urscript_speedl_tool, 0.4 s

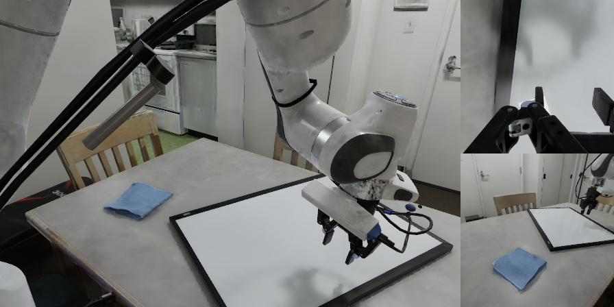R 231 466 526, -8 99 11, -58 -14 80, 56. Camera 537, 0 41 91, 100 0 0

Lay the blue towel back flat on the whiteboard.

speedl(in_tool([0.054, 0.130, 0.021, -0.06, 0.02, -0.14]), a=5)
rq_move(92)
